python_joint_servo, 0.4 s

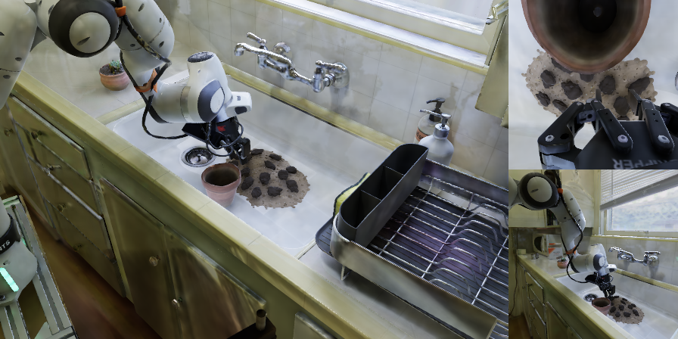R joints -2 38 8 -112 -36 162 24, 652 85 80, 24 -7 -97, -21 97 -13, 41. Camera 91 -843 918, 43 64 -63, 83 -56 0
arm.servo_j([-0.032, 0.668, 0.144, -1.953, -0.621, 2.826, 0.420])
arm.gripper.move(0.041)

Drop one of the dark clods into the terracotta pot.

arm.servo_j([-0.003, 0.765, 0.106, -1.884, -0.627, 2.859, 0.431])
arm.gripper.move(0.040)
